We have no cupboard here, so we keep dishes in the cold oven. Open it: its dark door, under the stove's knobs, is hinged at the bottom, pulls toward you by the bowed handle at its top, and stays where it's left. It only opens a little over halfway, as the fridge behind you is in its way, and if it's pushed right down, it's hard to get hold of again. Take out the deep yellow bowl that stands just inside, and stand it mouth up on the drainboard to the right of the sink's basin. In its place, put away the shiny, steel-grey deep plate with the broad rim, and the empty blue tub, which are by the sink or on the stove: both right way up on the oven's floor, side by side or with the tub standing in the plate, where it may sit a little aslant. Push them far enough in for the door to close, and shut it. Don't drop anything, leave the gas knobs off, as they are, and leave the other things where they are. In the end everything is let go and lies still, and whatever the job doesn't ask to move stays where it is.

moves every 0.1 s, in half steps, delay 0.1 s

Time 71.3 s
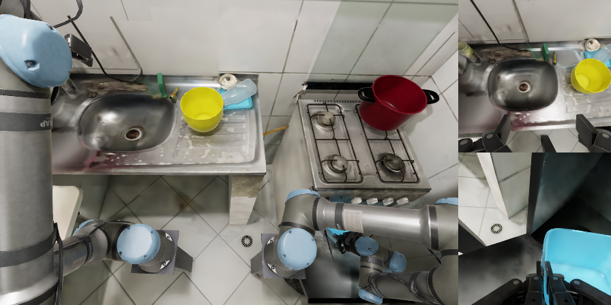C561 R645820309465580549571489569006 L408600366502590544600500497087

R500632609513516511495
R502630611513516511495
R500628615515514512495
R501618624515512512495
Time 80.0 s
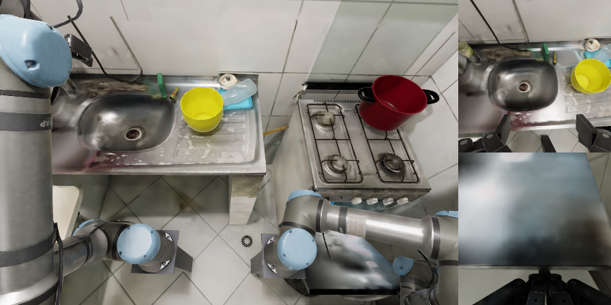C561 R710815238499598478600501501000 L408600366502590544600500497087

R499440596532500499500
R500440604533498502500
R499440613534498500500
R498440621536498501500
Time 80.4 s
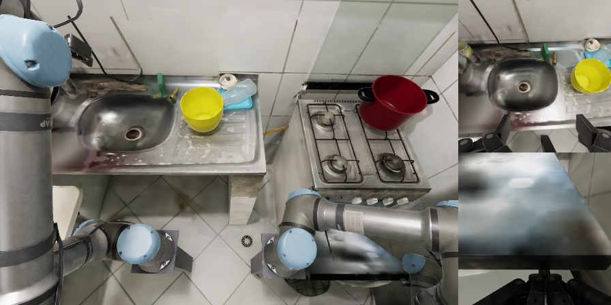C561 R710804256499600499600501501001 L408600366502590544600500497087

R497440623536500501500
R497442623538500501500
R499444623538500501500
R499450625540500500500
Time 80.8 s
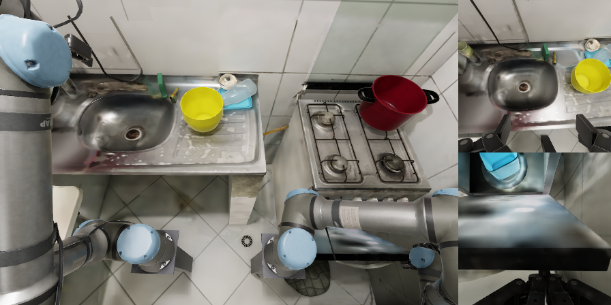C561 R710794277499597523600501501001 L408600366502590544600500497087

R500454628542500501500
R498460627543500499500
R498462627543498499500
R497468623539498499500
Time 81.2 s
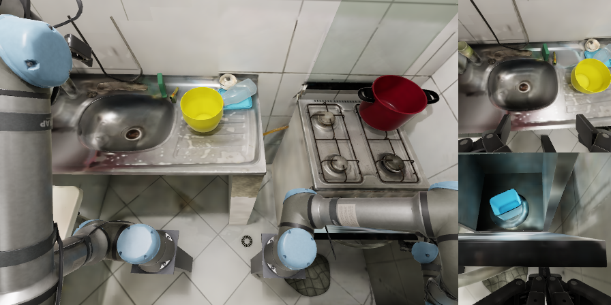C561 R709787300499588548600501501001 L408600366502590544600500497087

R498474621534500500500
R498484604525500501500
R499488589521500501500
R498492570515498501500
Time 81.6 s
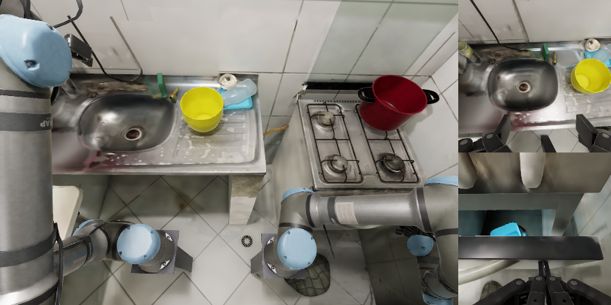C561 R709783318499578563600501501001 L408600366502590544600500497087

R499492561511500500500
R500494547507500498500
R498496540
R496498533
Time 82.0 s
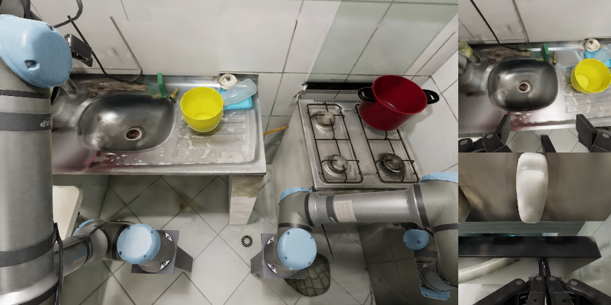C561 R709782327499574567600500501001 L408600366502590544600500497087

R497498531
R497498520
R498500512
R499500504
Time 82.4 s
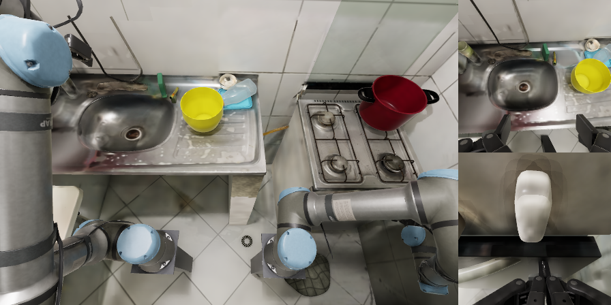C561 R709782331499574567600500501001 L408600366502590544600500497087

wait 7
R500492489
R500484477
R500462449500500500540
R500448425498500499540
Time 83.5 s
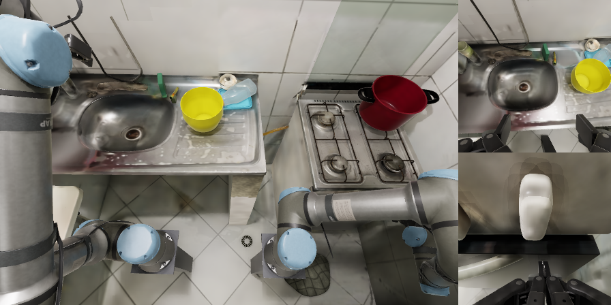C561 R709780328498574567600501502001 L408600366502590544600500497087

R489422409489500500540
R477408406481500499540
R469402412477500500540
R468408418477500498540
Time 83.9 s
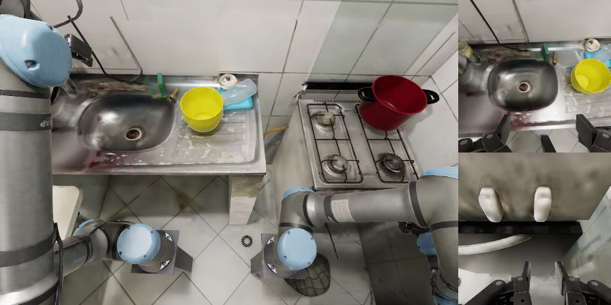C561 R705764312498580560600501502049 L408600366502590544600500497087

R477434440483500500539
R485454458487500500527
R494482481496500500515
R500488489
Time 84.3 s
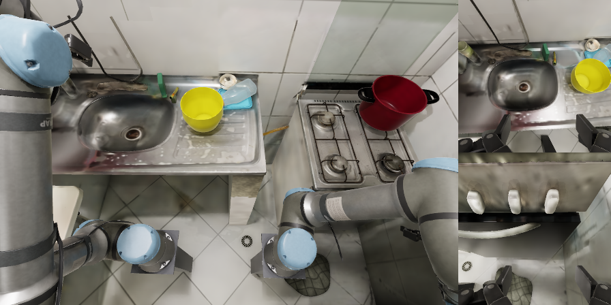C561 R702755304498585553600501502088 L408600366502590544600500497087

hold
hold
hold
hold
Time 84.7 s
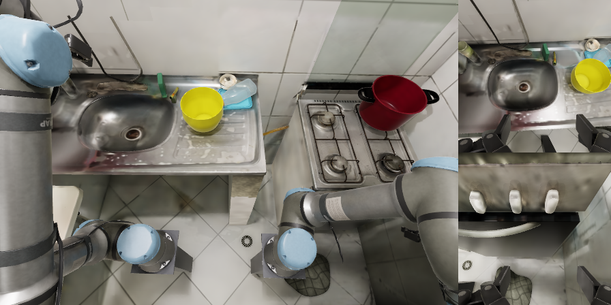C561 R702755304498584553600501502088 L408600366502590544600500497087

hold
hold
hold
hold
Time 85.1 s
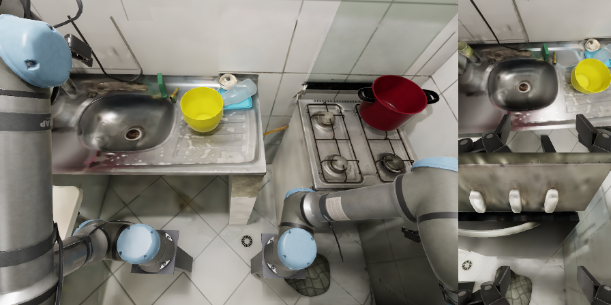C561 R702755303498585553600501502088 L408600366502590544600500497087

hold
hold
hold
hold
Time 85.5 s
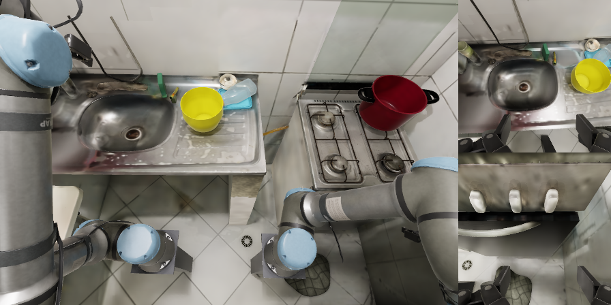C561 R702755303498585553600501502088 L408600366502590544600500497087

hold
hold
hold
hold
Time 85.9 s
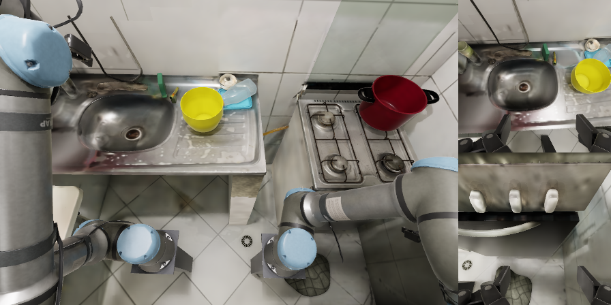C561 R702755303498585553600501502088 L408600366502590544600500497087

done
